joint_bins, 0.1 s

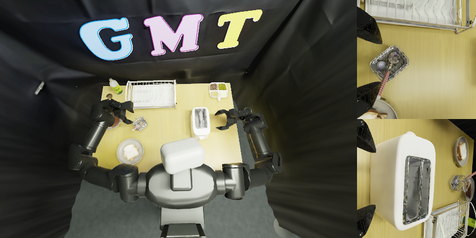R joints -12 -55 14 -89 -14 -2 79, 410 -269 152, 5 74 -67, 100 0 7, 92. L joints -36 67 -33 -101 -1 25 -86, 443 340 203, 0 -34 -94, -100 0 0, 69. Camera 35 6 1287, 34 0 -94, -3 -100 -1

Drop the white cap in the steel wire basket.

done
